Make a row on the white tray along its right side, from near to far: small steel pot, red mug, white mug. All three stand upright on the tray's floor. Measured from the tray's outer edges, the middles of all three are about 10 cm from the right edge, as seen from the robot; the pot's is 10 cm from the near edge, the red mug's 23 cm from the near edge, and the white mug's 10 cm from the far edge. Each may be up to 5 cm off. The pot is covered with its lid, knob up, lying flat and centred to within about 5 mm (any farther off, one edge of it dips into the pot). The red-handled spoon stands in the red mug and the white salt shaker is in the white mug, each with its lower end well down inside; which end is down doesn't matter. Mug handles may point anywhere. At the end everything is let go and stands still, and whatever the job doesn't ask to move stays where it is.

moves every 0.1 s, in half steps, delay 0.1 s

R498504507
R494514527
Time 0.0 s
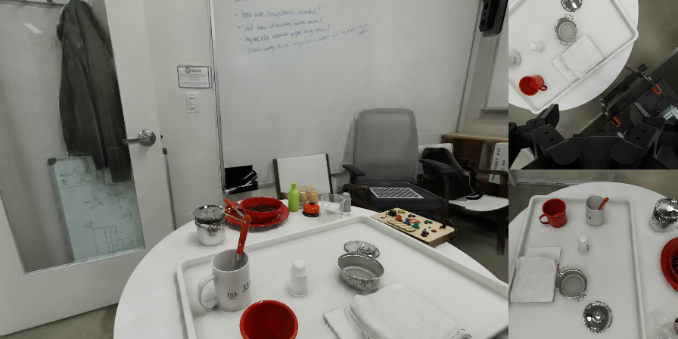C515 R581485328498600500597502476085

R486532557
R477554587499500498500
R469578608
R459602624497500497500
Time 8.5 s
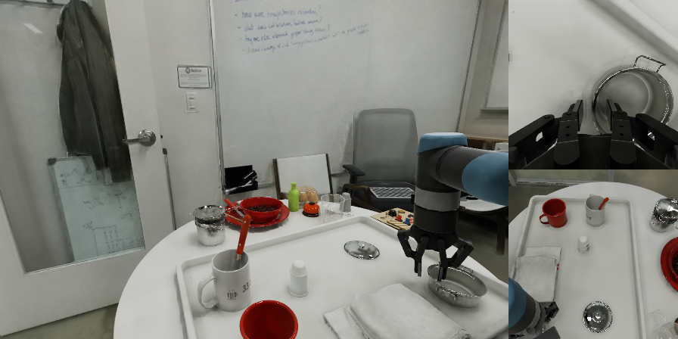C515 R596595370505600497583494444033

hold
R500482500
R500466500
R495440510500498500500
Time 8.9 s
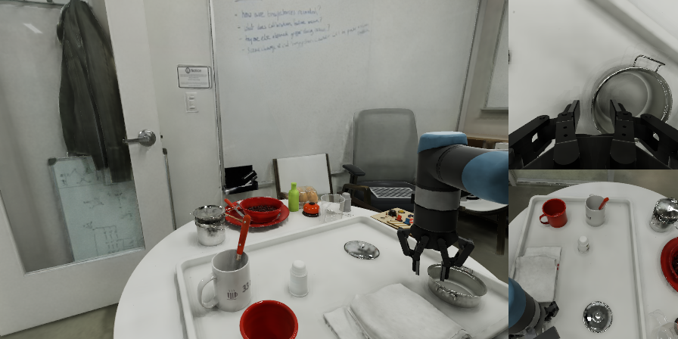C515 R596594370505600497583494444037

R488426521500494500500
R482432529500492500500
R480448531500490500500
R488474521500494500500
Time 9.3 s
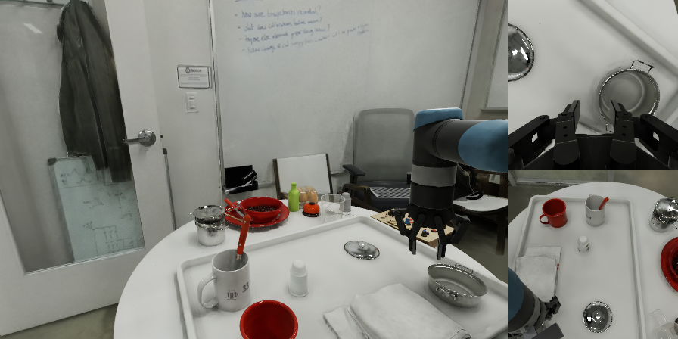C515 R594583373505600497585494447037

R495486512
R499496503
R499496503
hold
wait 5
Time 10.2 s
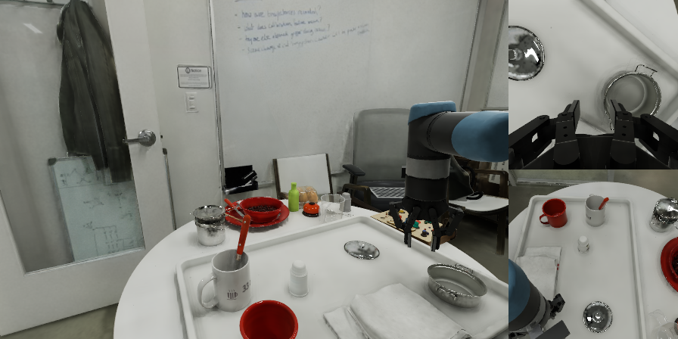C515 R593580375505600497586494449037

R490504520500498500500
R465520570503492501500
R433540626504486505500
R408558655504484507500
R404562641502484508500
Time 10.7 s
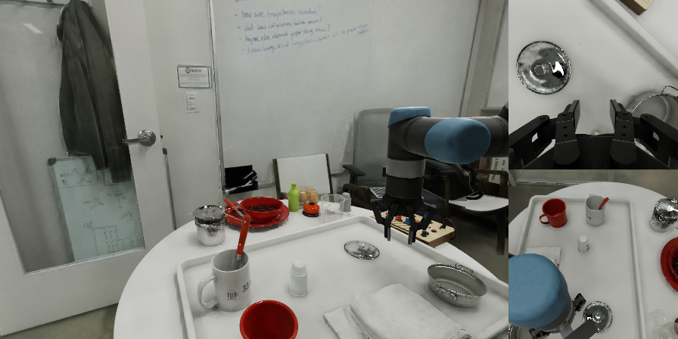C515 R585584391503600499589497454037

R427550596502488506500
R464530540499494504500
R491512505
R501506496
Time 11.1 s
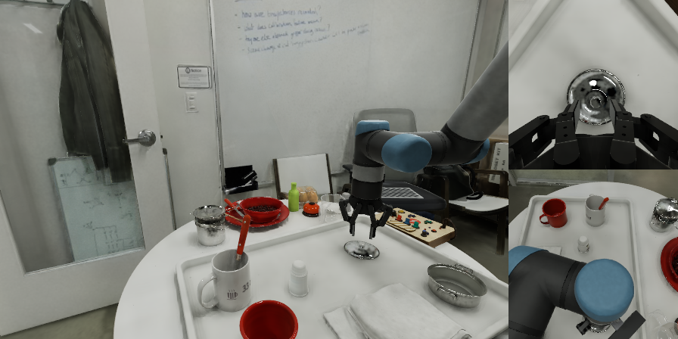C515 R573591407500600501591500459037

R501506496
R501506497
R501506497
R501504497
hold
